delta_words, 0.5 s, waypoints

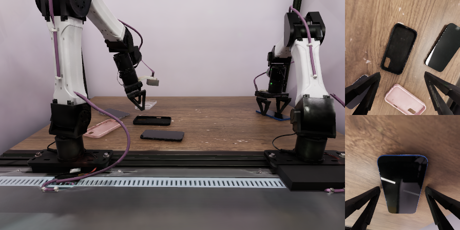R 445 288 890, -3 100 -5, 93 4 37, 88. L -127 219 778, 29 96 7, 29 -1 -96, 87. Camera 303, 0 32 95, 100 0 0

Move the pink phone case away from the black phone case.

R away 2 tipaway 0 L left 102 up 1 near 44 tipnear 8 ccw 39 tipleft 13 open 1
